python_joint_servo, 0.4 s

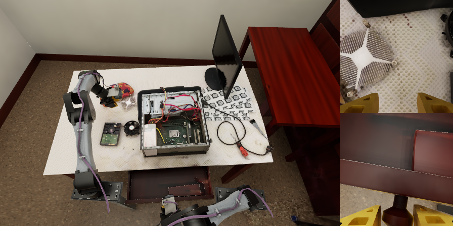R joints 115 151 61 -7 40 101, -28 -2 -56, 62 20 -76, 29 -96 -1, 25. L joints 13 160 137 -75 31 103, 496 337 102, 1 -53 -85, -100 -3 1, 30. Camera -110 -12 1003, 52 3 -85, 5 -100 0
right.servo_j([2.013, 2.637, 1.073, -0.119, 0.704, 1.759])
right.gripper.move(0.025)
left.servo_j([0.225, 2.785, 2.397, -1.313, 0.541, 1.799])
left.gripper.move(0.030)

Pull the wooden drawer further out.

right.servo_j([2.056, 2.632, 1.092, -0.156, 0.678, 1.757])
right.gripper.move(0.020)
left.servo_j([0.223, 2.789, 2.394, -1.312, 0.540, 1.793])
